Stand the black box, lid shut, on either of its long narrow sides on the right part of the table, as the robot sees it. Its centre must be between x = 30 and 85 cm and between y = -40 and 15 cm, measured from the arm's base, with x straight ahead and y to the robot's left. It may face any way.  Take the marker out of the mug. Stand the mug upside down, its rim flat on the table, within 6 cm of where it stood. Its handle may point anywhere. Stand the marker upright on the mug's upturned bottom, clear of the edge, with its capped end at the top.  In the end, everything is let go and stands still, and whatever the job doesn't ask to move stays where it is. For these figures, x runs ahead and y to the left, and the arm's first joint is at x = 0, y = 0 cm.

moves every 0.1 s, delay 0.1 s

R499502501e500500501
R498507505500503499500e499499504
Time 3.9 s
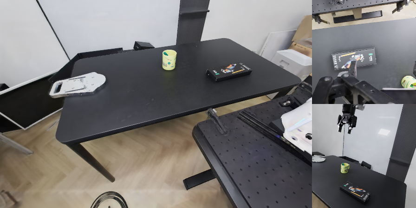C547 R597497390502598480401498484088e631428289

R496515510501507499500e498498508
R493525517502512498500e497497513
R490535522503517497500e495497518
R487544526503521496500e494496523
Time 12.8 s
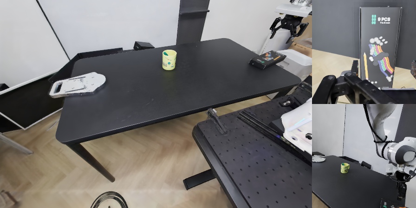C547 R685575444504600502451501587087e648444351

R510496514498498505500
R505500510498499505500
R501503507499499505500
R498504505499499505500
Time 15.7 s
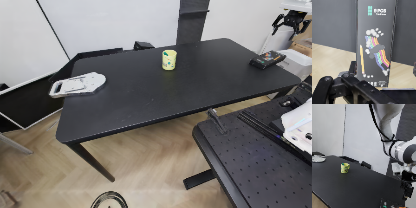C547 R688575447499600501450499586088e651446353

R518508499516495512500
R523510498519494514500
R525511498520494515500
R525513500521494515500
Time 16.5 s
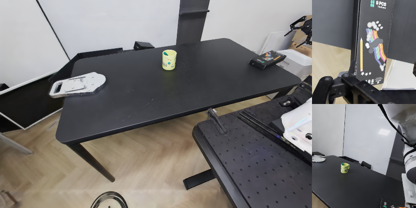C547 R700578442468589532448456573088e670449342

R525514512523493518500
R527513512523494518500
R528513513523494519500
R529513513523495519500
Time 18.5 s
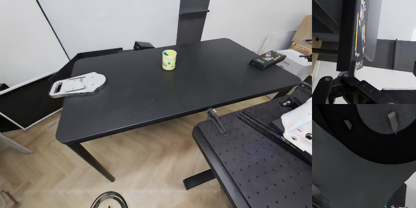C547 R721585441427528562478404518088e704496328

R503510500
R503509500
R503510499
R502510499
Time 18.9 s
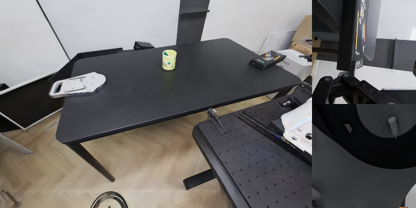C547 R722586442427528562479404517088e704498328

R501507499
R501504500
hold
hold
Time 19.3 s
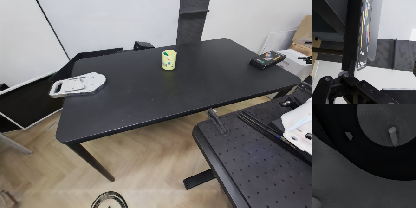C547 R722589441427527562479404517088e705500328

R500498500
R499498499
hold
hold
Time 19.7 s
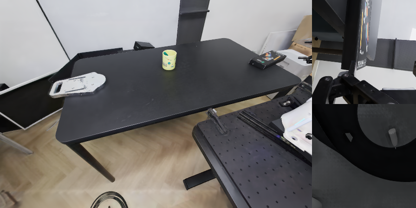C547 R722588442427527562479404517088e705501328

hold
hold
hold
hold
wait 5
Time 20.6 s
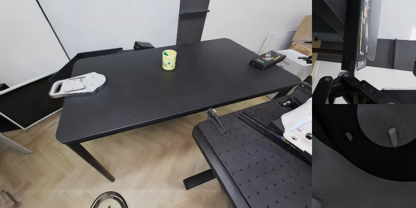C547 R722588441426527562480404518088e705500328

hold
hold
hold
R501502501
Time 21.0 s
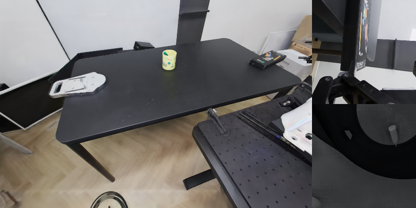C547 R722588441426527562480404518088e705500328

R501502501
R498511503500500500496
R495521506
R490534510500500500487
R487545515501500499491
R487549518501500499493
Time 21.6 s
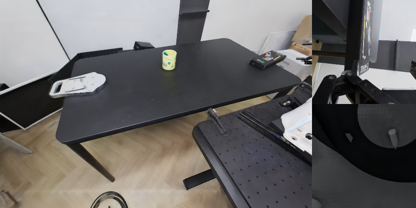C547 R719593441426527561480404519074e704502329

R486546523
R486541526
R484532528502501498500
R483526528502501498500
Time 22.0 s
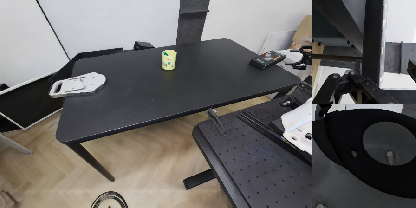C547 R712603446425527560481404520074e703509333

R486519526503501498500
R490513524503501498500
R497509519503502499481
R501506515503503499480
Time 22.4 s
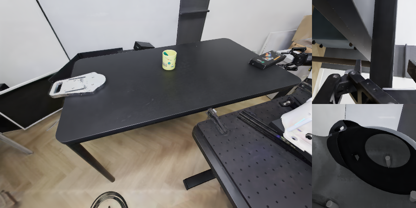C547 R707607450425529559479404520071e702511336

R504506512504503499484
R504505511504503500494
R504505510504503500500
R504505510504503500500
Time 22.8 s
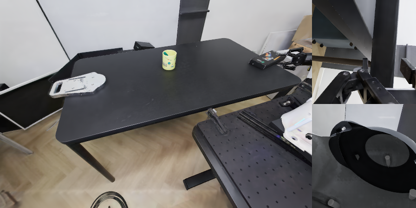C547 R707607450425529559478404520055e702511337

R503504510503502500500e497509506
R502503508e497507506
R501502505
R500501502
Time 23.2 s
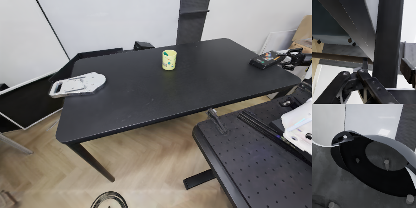C547 R708608453426527562479404517055e701513337

hold
R500498498499499500480
R500496497499499500480
R499493497499499500460
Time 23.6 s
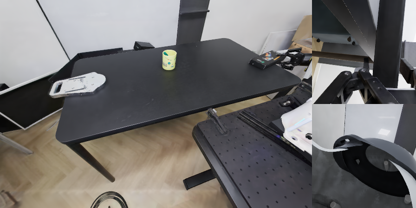C547 R709608454427527563479404517043e701514338

R498491496499499500460
R498488495499499499460
R498484494498498499460
R494472492498498499460
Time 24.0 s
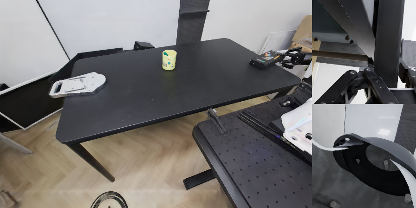C547 R709606455427526563480403516039e701512338

R490462490498498499461
R481452488497498499463
R474447485496498498467
R468452484491496493468
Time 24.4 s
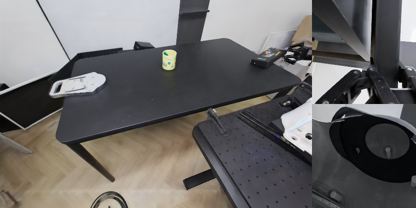C547 R707596456426526562479404515032e701504337

R465459483486493488468
R460466482482491484468
R457472482479489482490
R455477481478489480490
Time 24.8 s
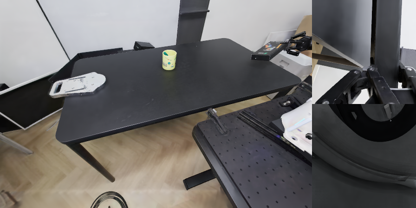C547 R700586456426537556469407521032e699489337

R457480480477489479490e456425517
R459484478477489478490e452430517
R462486477477489477490
R464488478478490477490
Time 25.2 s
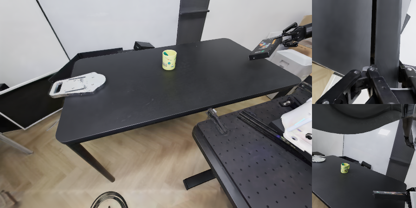C547 R686580456430561536448421532032e687471344

R466491478478490477490
R467495478479491477490
R468498479480491477490
R468501480480491477490
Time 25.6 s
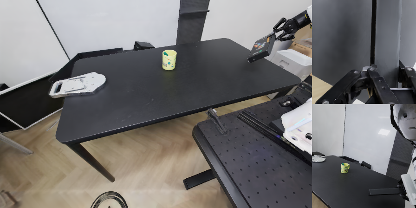C547 R674577454440579515430440538032e675461351

R469504481481491477490
R469507482481491477490
R470510482481491478490
R470511482481491478490
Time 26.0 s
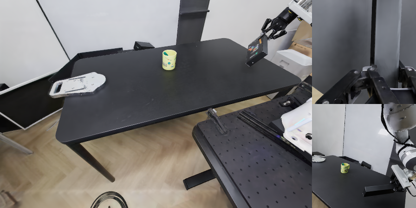C547 R662580453457590495415462537032e664457357

R472511483481491479490
R476510486482492480490
R479510489483492481490
R486514492486494483490
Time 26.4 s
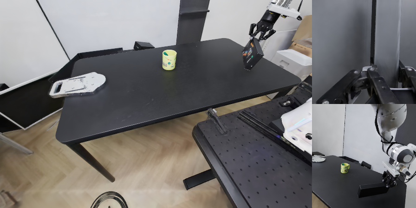C547 R652583450474594478407482533032e655458363

R492518494489495486490
R500516495492498490490
R505516495494499493490
R509515496496500495490
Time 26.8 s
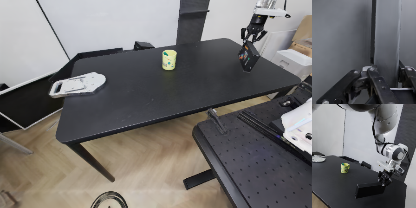C547 R646587449486594468404495528032e649461368

R509514496497501496490
R508513496498501496490
R506511496498501497490
R505511497499500497490
